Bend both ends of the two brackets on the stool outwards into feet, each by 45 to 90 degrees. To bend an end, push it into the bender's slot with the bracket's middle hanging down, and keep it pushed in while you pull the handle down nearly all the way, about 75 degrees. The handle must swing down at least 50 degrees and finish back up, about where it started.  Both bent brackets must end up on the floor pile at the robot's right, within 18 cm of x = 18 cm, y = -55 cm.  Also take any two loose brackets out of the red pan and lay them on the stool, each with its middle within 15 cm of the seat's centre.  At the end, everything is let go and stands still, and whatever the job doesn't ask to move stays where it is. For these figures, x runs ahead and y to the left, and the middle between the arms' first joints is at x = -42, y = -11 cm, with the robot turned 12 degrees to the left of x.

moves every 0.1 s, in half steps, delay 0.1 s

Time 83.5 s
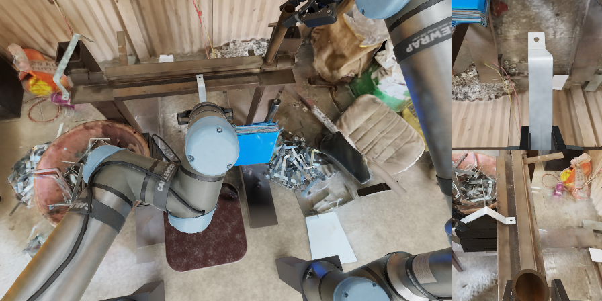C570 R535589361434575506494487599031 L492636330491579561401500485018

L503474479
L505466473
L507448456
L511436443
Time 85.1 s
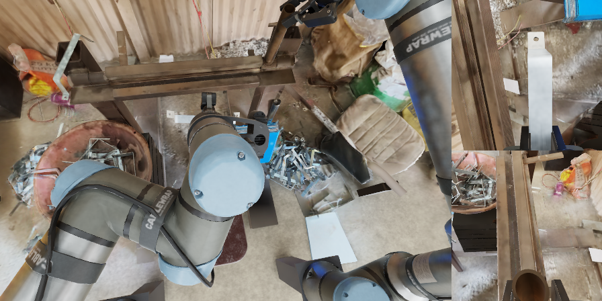C570 R535589361434575506494487599031 L494618314491578561509562422018

L501504501510404426490
L501504501511404424490
L500502500507440453490
L500502500503476481490
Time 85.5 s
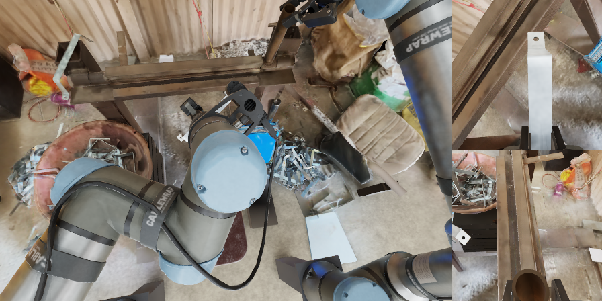C570 R535589361434575506494487599031 L495618314491578561574546452018

hold
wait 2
L500504500500498497490
L499510501502492491490
L499520504506484478490
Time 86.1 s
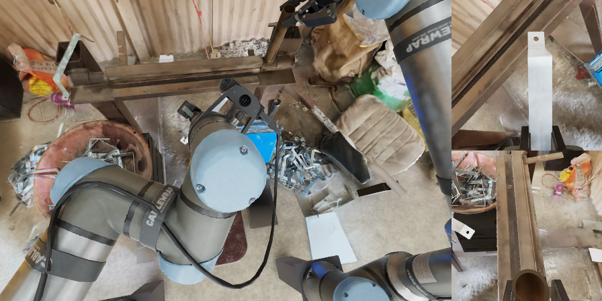C570 R535589361434575506494487599031 L495619314491578561579543457018

L498526506509478468490
L496532507512472460490
L495536506514468454490
L493538502515464447490
